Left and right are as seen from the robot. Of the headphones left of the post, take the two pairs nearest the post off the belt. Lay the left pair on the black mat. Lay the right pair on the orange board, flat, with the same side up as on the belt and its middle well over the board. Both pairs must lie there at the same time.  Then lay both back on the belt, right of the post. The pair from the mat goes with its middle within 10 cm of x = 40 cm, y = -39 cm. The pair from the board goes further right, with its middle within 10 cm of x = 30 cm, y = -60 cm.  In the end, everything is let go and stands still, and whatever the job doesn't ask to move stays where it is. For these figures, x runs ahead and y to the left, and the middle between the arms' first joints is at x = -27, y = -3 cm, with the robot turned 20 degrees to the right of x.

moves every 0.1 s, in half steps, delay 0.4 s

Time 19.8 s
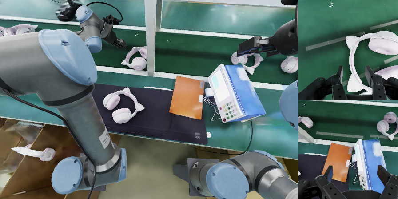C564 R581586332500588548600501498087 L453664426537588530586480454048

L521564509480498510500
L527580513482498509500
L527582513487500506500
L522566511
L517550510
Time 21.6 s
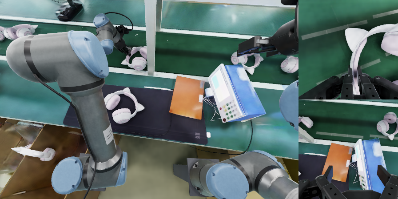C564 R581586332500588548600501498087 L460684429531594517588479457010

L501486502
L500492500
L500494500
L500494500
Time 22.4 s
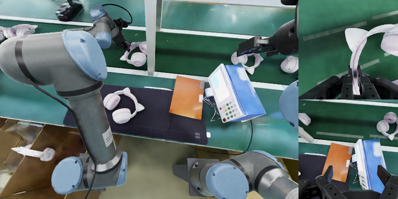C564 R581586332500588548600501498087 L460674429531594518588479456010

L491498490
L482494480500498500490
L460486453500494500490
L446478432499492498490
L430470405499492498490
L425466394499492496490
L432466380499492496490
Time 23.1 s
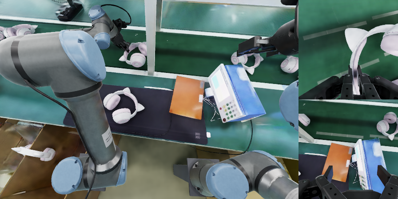C564 R581586332500588548600501498087 L458673426531594518588479457010

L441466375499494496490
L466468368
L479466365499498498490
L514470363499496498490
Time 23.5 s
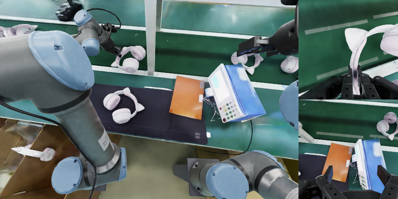C564 R581586332500588548600501498087 L446668409531593519590478462010

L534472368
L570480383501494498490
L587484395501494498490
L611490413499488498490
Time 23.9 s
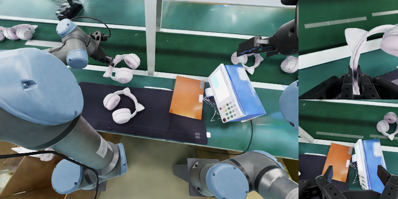C564 R581586332500588548600501498087 L440662385532593519590476464010

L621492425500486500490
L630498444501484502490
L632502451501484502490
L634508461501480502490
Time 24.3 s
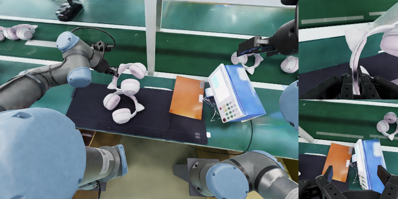C564 R581586332500588548600501498087 L453658364532592520591475468011

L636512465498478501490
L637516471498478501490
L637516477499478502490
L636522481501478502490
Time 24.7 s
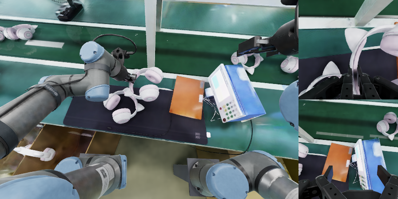C564 R581586332500588548600501498087 L476658353529593524594476477011

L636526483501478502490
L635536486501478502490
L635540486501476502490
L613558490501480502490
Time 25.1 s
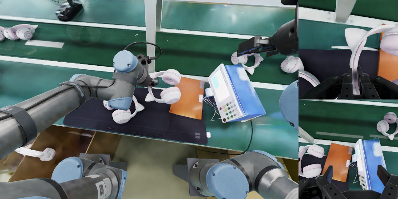C564 R581586332500588548600501498087 L501660347525593527597477491011

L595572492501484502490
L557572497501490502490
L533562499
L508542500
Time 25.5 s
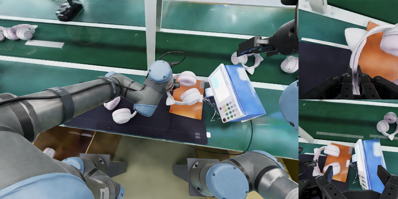C564 R581586332500588548600501498087 L526666344519593531597478505011

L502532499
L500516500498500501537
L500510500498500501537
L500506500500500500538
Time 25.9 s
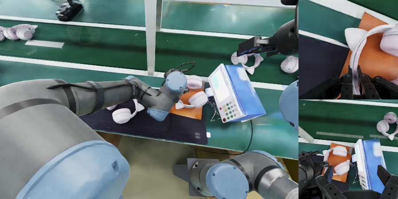C564 R581586332500588548600501498087 L536678344517593532597478511011

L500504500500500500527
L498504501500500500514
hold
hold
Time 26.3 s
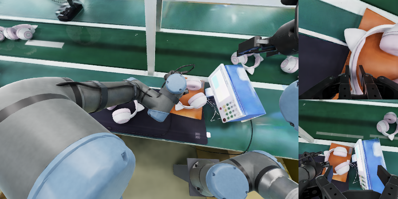C564 R581586332500588548600501498087 L536680344517593532597479511028

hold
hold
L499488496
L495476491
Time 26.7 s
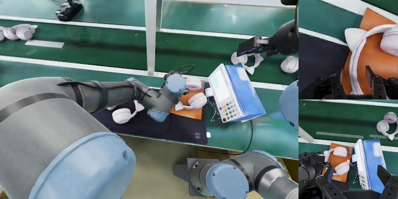C564 R581586332500588548600501498087 L536681344517593532597479511048

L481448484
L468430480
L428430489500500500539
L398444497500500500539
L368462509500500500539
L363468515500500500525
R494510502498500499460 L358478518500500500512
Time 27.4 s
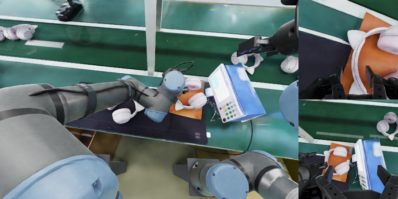C564 R581586332500588548600501498087 L532672341517593532597479511048

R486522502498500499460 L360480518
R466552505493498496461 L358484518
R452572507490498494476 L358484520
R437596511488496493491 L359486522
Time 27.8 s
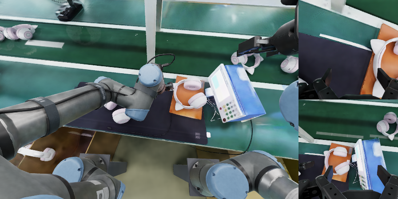C564 R580586332500588548600501498087 L509665343517593532597479511087

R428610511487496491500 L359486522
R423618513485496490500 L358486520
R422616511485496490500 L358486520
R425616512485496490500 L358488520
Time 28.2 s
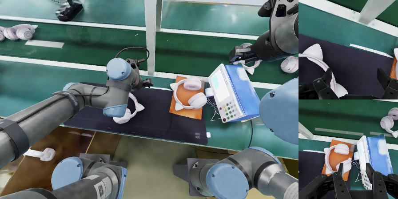C564 R574596333502590544600498499047 L483662347517593532597479511087

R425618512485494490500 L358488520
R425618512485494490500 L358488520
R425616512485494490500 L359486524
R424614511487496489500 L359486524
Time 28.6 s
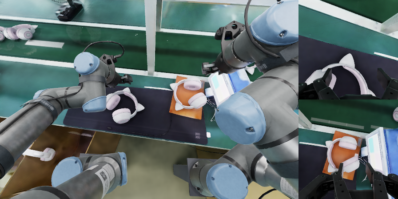C564 R560617335507593535600492502047 L457659351517593532597479511087

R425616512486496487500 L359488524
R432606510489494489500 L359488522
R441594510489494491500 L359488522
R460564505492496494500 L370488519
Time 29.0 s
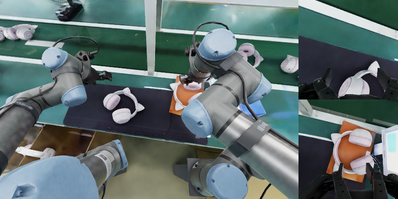C564 R546638337512596526599486506047 L431657355517593532597479511087

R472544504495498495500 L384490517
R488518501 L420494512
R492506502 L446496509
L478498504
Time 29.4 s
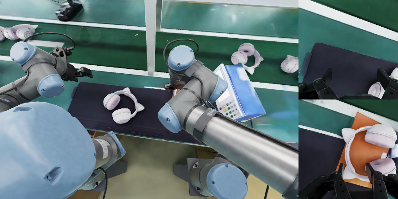C564 R535657339518596520597480511047 L405655359517593532597479511087

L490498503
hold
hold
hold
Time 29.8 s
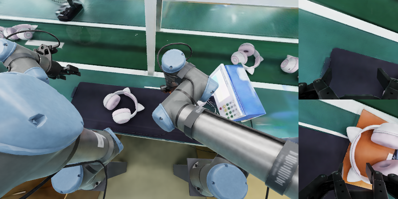C564 R532661340519597518597479512047 L391654361517593532597479511087

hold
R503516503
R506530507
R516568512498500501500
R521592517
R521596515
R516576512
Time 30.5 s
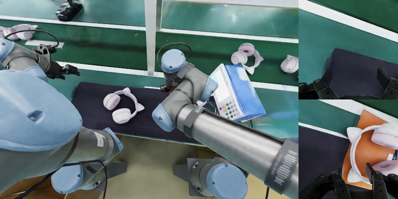C564 R532662340519596518597479512047 L390654361517593532597478511087

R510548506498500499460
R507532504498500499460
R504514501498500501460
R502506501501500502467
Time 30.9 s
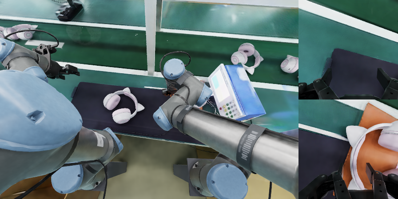C564 R535676343518597518597479512047 L390654361517593532597478511087

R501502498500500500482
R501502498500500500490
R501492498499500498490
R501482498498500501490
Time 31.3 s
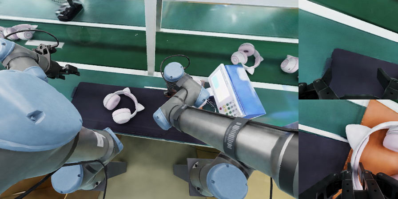C564 R536682344519597517597479512014 L390654361517593532597478511087

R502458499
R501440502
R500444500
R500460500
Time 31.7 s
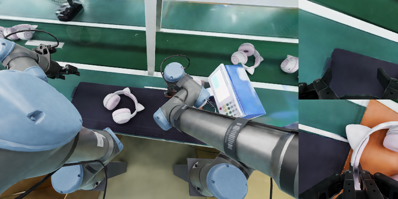C564 R536681344519597517597479512010 L390654361517593532597478511087

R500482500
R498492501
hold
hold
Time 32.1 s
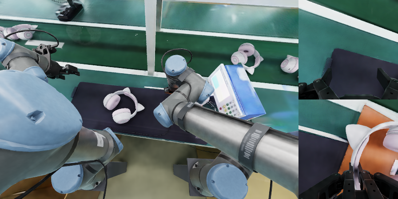C564 R536672344519597517597479512010 L390654361517593532597478511087

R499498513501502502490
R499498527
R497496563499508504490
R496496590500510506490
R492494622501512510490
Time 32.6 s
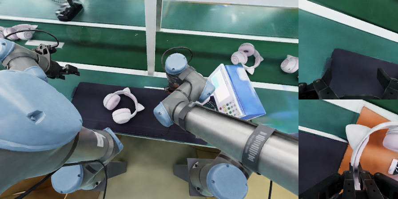C564 R536671344519597517597479512010 L390654361517593532597478511087

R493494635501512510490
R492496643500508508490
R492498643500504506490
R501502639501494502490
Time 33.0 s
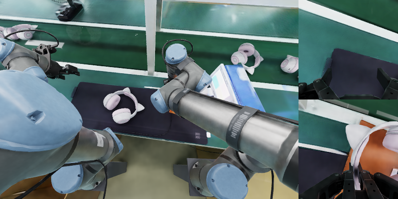C564 R535670356516597516598482508010 L390654361517593532597478511087

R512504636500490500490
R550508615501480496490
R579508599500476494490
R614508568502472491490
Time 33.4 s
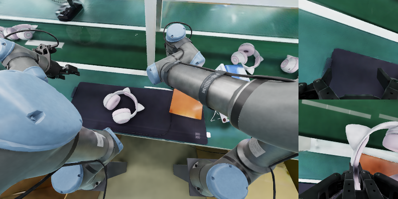C564 R534669382512598516599487504010 L390654361517593532597478511087

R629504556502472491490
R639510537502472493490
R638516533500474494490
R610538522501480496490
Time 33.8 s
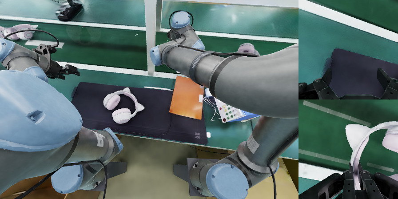C564 R543670402512598518598485516010 L390654361517593532597478511087

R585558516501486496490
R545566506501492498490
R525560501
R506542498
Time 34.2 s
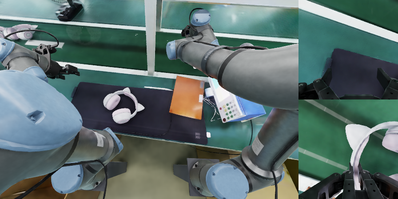C564 R567672410513597521593480532010 L390654361517593532597478511087

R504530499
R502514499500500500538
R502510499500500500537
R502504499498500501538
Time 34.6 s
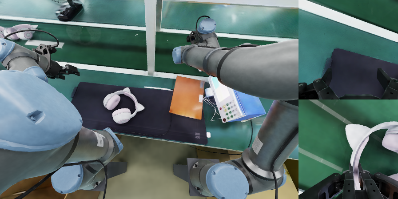C564 R576682411514596522591479536010 L390654361517593532597478511087

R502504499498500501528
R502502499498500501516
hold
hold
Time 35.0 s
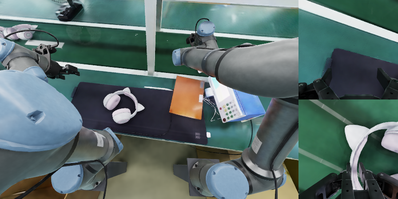C564 R576684411514596522591479536025 L390654361517593532597478511087

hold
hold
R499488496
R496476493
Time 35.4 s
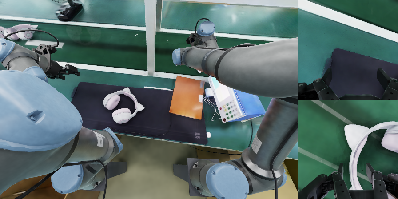C564 R576685411514597522591479536048 L390654361517593532597478511087

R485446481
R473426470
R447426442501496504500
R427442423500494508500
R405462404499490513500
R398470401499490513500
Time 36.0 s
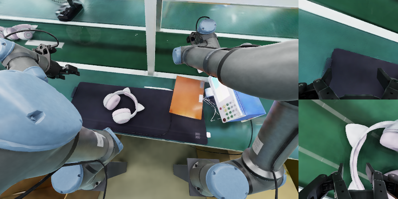C564 R575680409514597521591479537048 L390654361517593532597478511087

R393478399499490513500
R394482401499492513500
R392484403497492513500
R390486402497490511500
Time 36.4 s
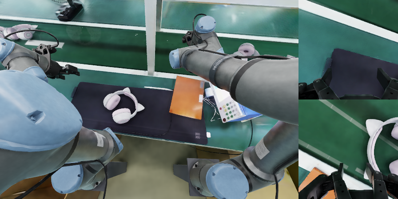C564 R561670395508597521590484540048 L390654361517593532597478511087

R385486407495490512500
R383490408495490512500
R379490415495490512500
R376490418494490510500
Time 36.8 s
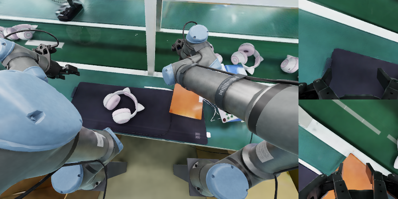C564 R542667376499598520589492546048 L390654361517593532597478511087

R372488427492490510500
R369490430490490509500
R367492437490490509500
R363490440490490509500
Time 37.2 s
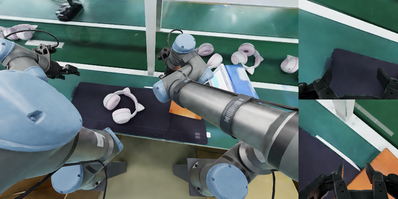C564 R520666360491598516586500552048 L390654361517593532597478511087

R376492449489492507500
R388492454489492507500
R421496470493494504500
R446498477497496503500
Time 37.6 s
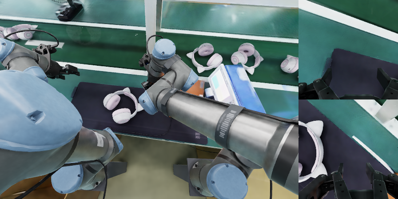C564 R497664348484598510582508557048 L390654361517593532597478511087

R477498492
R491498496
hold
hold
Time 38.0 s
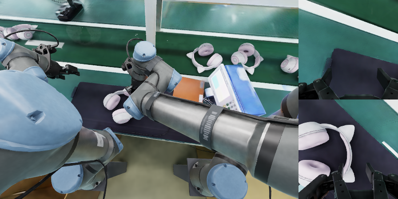C564 R478664340480598503579514560048 L390654361517593532597478511087

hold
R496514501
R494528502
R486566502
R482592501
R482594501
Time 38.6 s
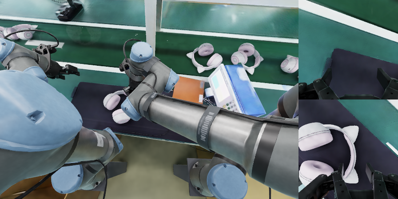C564 R476664339480598503579514560048 L390654361517593532597478511087

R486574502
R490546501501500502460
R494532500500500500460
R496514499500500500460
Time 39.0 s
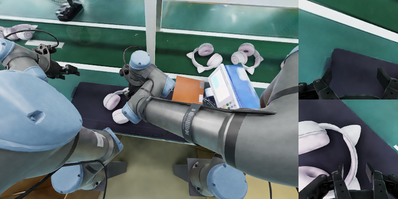C564 R474676340480598503579514560048 L390654361517593532597478511087

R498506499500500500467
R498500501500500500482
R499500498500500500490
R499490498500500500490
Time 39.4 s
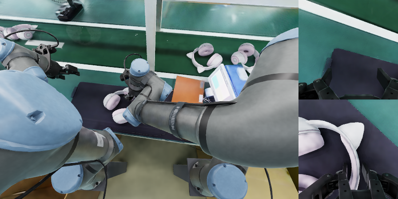C564 R472684340479598503579515560025 L390654361517593532597478511087

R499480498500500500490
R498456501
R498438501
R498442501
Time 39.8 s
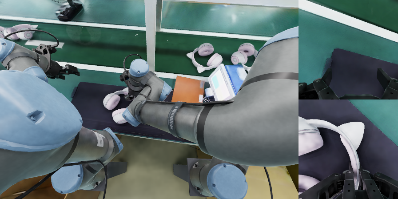C564 R472685340480598503579514560010 L390654361517593532597478511087

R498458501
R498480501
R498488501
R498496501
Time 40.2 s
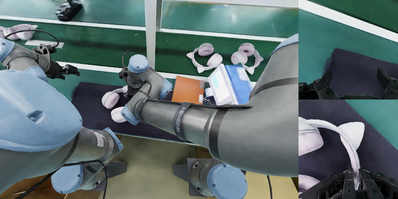C564 R472677340480598503579514560010 L390654361517593532597478511087

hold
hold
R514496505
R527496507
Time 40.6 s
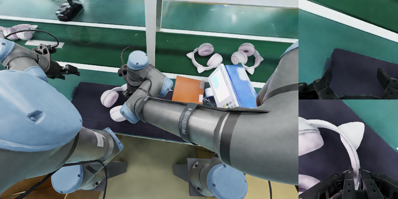C564 R472674340480598503579514560010 L390654361517593532597478511087

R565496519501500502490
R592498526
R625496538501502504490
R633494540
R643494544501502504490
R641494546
